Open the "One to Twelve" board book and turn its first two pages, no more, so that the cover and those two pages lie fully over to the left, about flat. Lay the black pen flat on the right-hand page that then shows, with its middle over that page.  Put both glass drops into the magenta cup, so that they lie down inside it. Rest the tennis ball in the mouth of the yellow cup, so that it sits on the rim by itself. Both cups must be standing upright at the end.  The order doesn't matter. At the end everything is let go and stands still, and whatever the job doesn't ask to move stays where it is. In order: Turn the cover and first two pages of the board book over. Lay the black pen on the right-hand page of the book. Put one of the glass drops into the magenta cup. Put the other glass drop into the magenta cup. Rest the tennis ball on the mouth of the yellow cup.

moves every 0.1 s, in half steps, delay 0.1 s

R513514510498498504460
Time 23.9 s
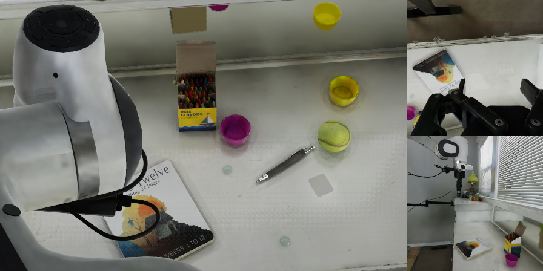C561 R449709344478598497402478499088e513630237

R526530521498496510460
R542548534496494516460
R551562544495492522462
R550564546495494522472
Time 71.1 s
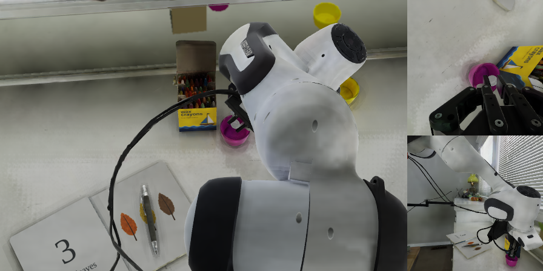C561 R516777412457589514430457557018e523653306

R496498498
R499496497
hold
R502498496
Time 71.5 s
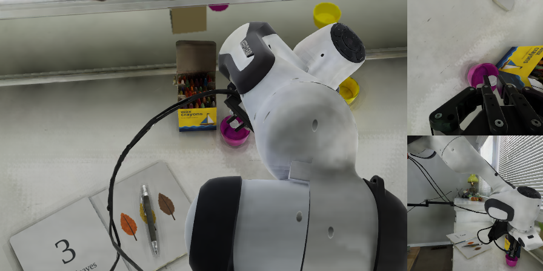C561 R515777412457589514430457556018e523654306

R502498496
R502498496
R502498496
R502498496
R502498496
R502498496
R502498496
R502498496
R502498496
hold
R500498496
R498500495
R498500495
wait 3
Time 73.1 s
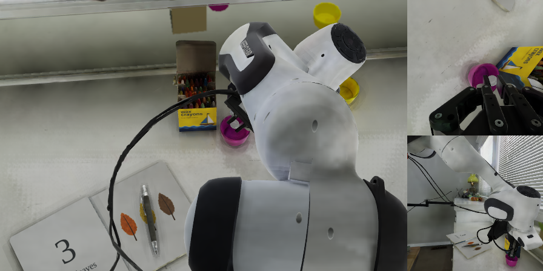C561 R515777412457589514430457556018e523653306

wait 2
R498512499
R497526497
R496532498
R498534504
R500528511503502499514
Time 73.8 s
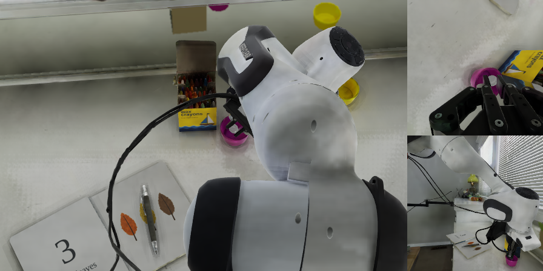C561 R515779410457589512429458557018e523653306

R501524513503502499508
R500520515504502500508
R500516515
R500516515
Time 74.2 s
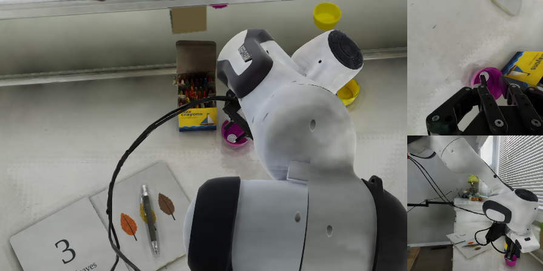C561 R515780409457589512430458557026e523654306

R500516515
R499514513
R500512511
R498506510
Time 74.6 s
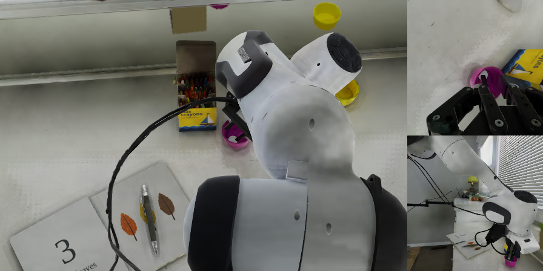C561 R515782410458590514430458558025e523654307

R499500508
R500496506
R501496507
R506478502
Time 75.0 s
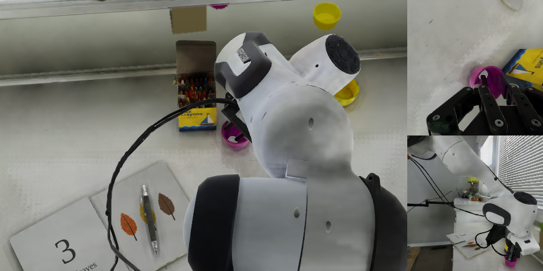C561 R515782411458589514430458557025e523655308

R510460497
R521444470498498499500
R530432441
R536436415497482492520
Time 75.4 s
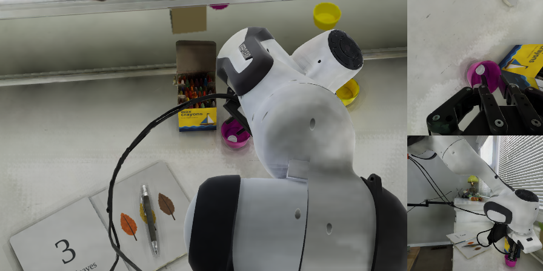C561 R516779413458589516430457557025e523654307

R538448397497468486520
R536464385497458480516
R533476382499452476507
R531484381500450474500
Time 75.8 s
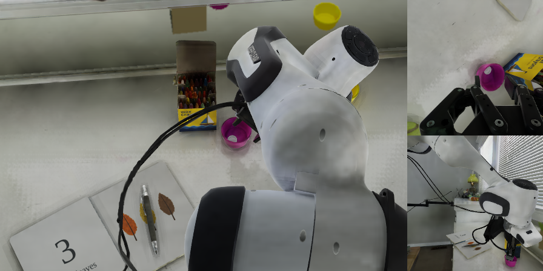C561 R521773405460591512421459546045e523648300

R533488382500450474500
R534490384500452474500
R536492385500452472500
R536494389500452472500
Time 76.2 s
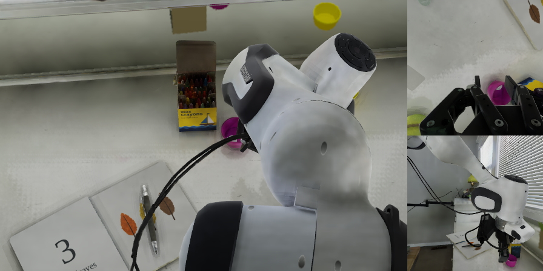C561 R524773393468595505409468524045e522644294

R535494391503452471500
R535496393503450471500
R533498392505450472500
R532502394505450472500
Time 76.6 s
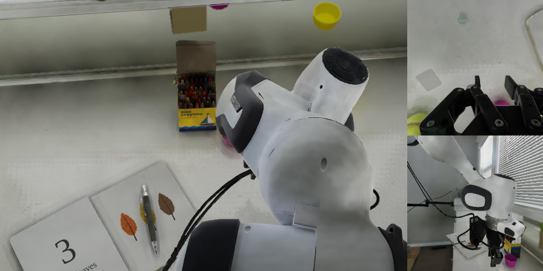C561 R529774381479598500402479501045e521640288

R532504394505452472500
R530506398504452474500
R527506407503456476500
R521504420504464480500
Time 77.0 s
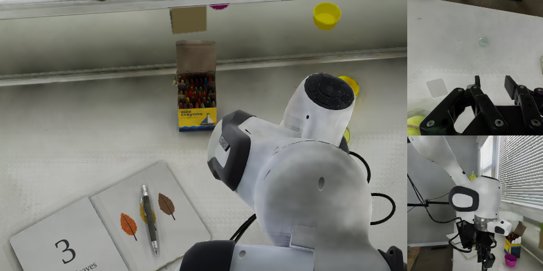C561 R532777371489599499403489481045e520637283

R517506436504474484500
R515506448503482488500
R514506456502488490500
R512506460501490492500
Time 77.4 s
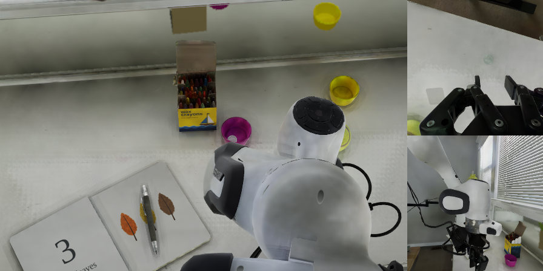C561 R535780363496600499406496466045e519635280

R512504464501492492500
R512504466501492492500
R511504468500492494500
R510504470500492494500
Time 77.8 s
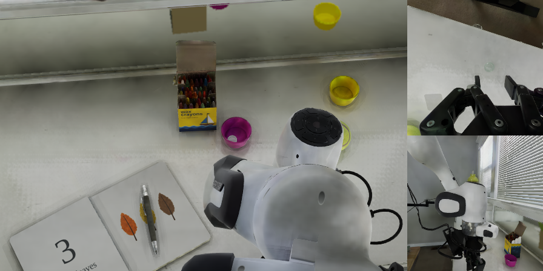C561 R535782360497600499407497464045e519635280

R509500473500494494500
R509496478500494494500
R508494481502496494500
R507492483
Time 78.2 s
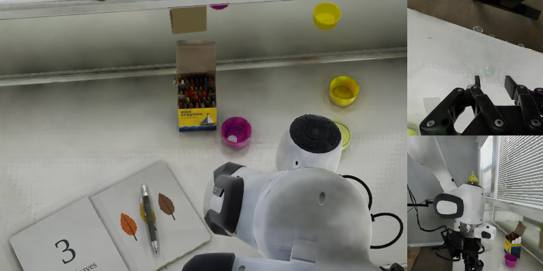C561 R536783359498600500407498462045e519635280

R507492483
R505492483
R504492484
R501490487
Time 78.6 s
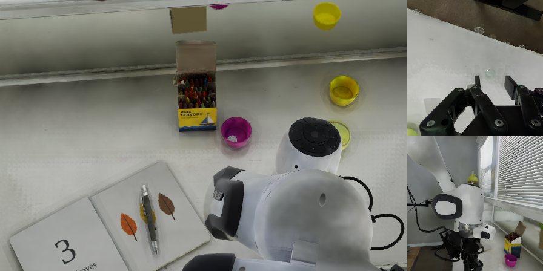C561 R537784358499600500408499461045e519635279

R499492493
R499494497
hold
hold
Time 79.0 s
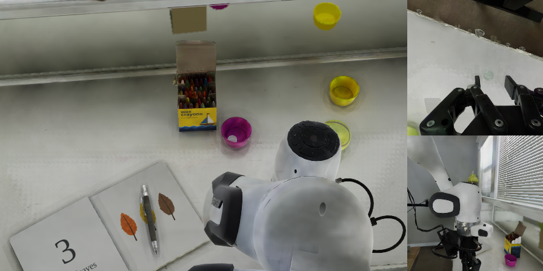C561 R537782357500600501408500460045e519634277

R501504503
R501504503
R501504503
R501504503
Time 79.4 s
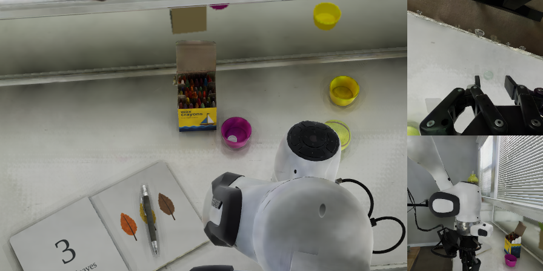C561 R537782357500600501408501461045e519634277

R501504503
R501504503
R501504503
R501504503
R501504503
R501504503
hold
R500500504
R500500504
